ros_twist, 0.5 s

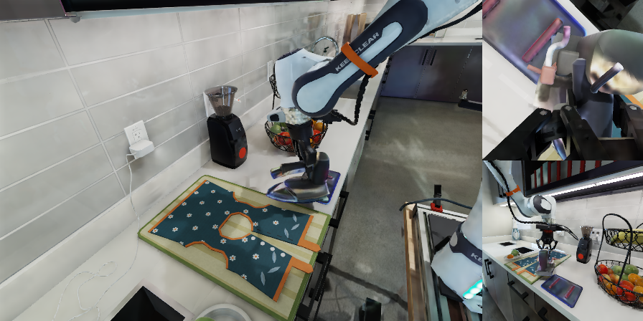R 435 -95 165, -18 -6 -98, -63 77 7, 36. Camera 301 537 603, 43 -72 -54, -88 -47 -7

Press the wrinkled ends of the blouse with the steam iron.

twist: {linear: {x: 0.024, y: 0.151, z: -0.002}, angular: {x: 0.00, y: 0.01, z: -0.83}}
gripper: {position: 0.000}
